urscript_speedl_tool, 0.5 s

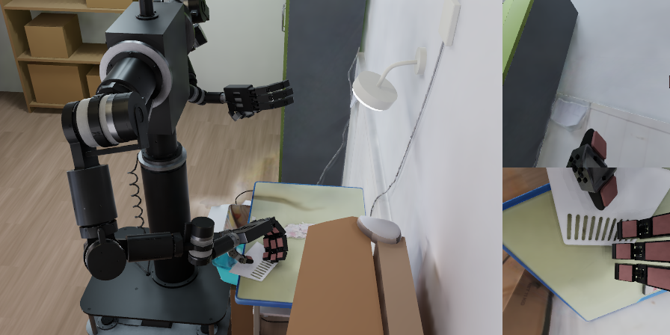R 29 1315 1362, -6 82 57, 100 5 3, 47, tips -26 92 160, -23 135 162, -35 161 143, -32 181 117. L 73 1073 2096, 78 61 -10, -61 79 5, 122, tips -34 -91 164, 69 -223 214, 64 -250 188, 61 -267 155. Camera 1334, 0 56 83, 100 0 0

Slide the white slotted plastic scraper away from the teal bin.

speedl(in_tool([-0.039, -0.040, -0.025, 0.00, 0.00, 0.00]), a=5) # right
rq_move(154) # right
set_thumb([0.000, 0.000, 0.000]) # right
set_index([0.000, 0.000, 0.000]) # right
set_middle([0.000, 0.000, 0.000]) # right
set_ring([0.000, 0.000, 0.000]) # right
speedl(in_tool([0.000, 0.000, 0.000, 0.00, 0.00, 0.00]), a=5) # left
rq_move(0) # left
set_thumb([0.000, 0.000, 0.000]) # left
set_index([0.000, 0.000, 0.000]) # left
set_middle([0.000, 0.000, 0.000]) # left
set_ring([0.000, 0.000, 0.000]) # left
